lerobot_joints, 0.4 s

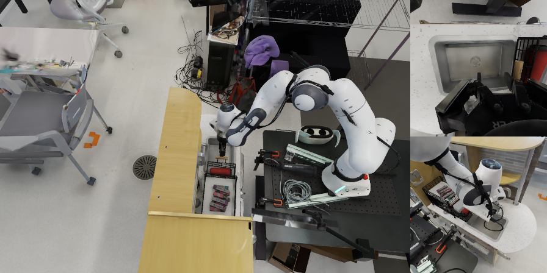R joints -31 50 13 -109 -5 156 -19, 568 -142 83, 0 17 -99, -4 98 17, 54. Camera 572 594 1469, 6 -51 -86, -99 -12 0
{"j1.pos": -30.6, "j2.pos": 50.4, "j3.pos": 13.2, "j4.pos": -109.5, "j5.pos": -4.8, "j6.pos": 155.7, "j7.pos": -19.5, "grip.pos": 61}

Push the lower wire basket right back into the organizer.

{"j1.pos": -32.9, "j2.pos": 52.4, "j3.pos": 20.9, "j4.pos": -112.5, "j5.pos": -0.4, "j6.pos": 156.7, "j7.pos": -19.5, "grip.pos": 61}
